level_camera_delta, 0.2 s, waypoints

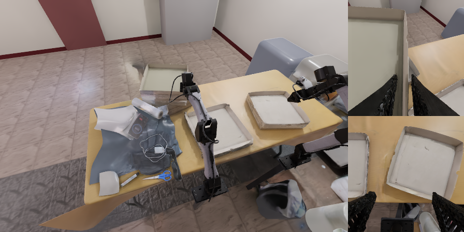R 758 643 654, -13 89 43, 95 -1 31, 94. L 96 681 822, 8 53 84, 100 -2 -7, 26. Camera 950, 0 78 62, 100 0 0

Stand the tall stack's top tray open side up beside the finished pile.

L496500502502498502501
